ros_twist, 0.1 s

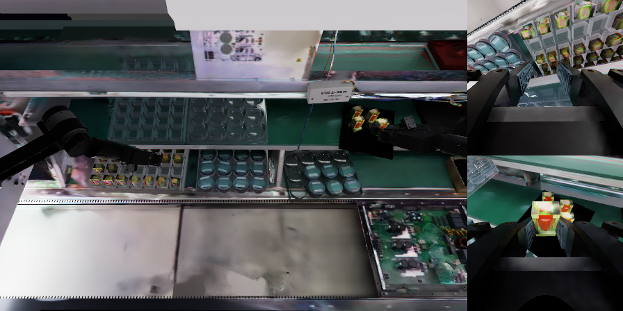R 628 -520 269, 70 26 -67, 34 -94 0, 31. L 569 204 187, 45 -18 -87, 34 94 -2, 41. Camera 58 -63 1016, 53 0 -85, 0 -100 0

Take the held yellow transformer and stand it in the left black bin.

right_twist: {linear: {x: 0.000, y: 0.000, z: 0.000}, angular: {x: 0.00, y: 0.00, z: 0.00}}
right_gripper: {position: 0.028}
left_twist: {linear: {x: 0.063, y: 0.545, z: -0.290}, angular: {x: 0.05, y: 0.32, z: 1.22}}
left_gripper: {position: 0.043}
